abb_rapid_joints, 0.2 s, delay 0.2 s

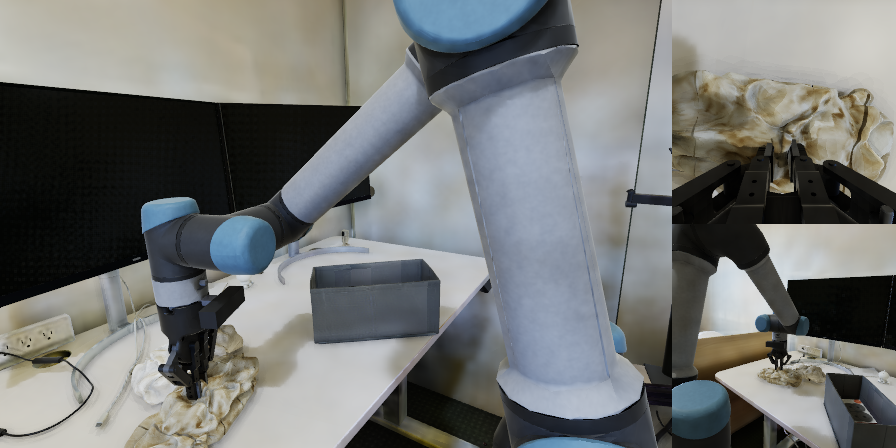R joints -178 -76 114 -129 -90 165, 506 152 64, 0 0 -100, -29 96 0, 12. Camera 54 494 441, 46 -86 -23, -89 -46 -5
MoveAbsJ [-177.9,-75.5,114.4,-128.8,-90.2,165.1], vmax, fine, tool0;
g_MoveTo 11.8;

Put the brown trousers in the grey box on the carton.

MoveAbsJ [-182.1,-80.4,112.2,-121.7,-90.1,166.0], vmax, fine, tool0;
g_MoveTo 0.4;
